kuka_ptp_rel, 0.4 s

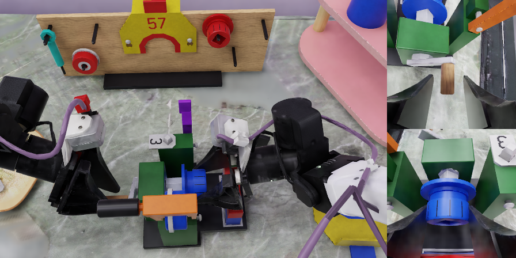R joints 27 95 40 23 -62 -27, 251 -14 105, -5 97 -25, 100 5 -3, 54. L joints -10 86 57 -57 63 63, 215 129 141, -12 -88 -45, -94 -5 35, 44. Camera 5 -10 706, 51 1 -86, 1 -100 -1

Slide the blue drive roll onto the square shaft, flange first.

R: PTP_REL {A1 1.66, A2 0.91, A3 0.52, A4 2.00, A5 1.43, A6 1.77}
R: GRIP(41.9)
L: GRIP(44.1)
